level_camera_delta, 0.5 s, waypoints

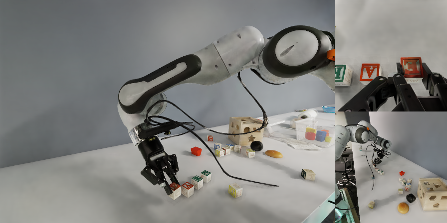R 17 322 442, 51 70 -50, -72 3 -69, 30. Camera 372, 0 19 98, 100 -1 0

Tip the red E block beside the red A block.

R509526508498502502470
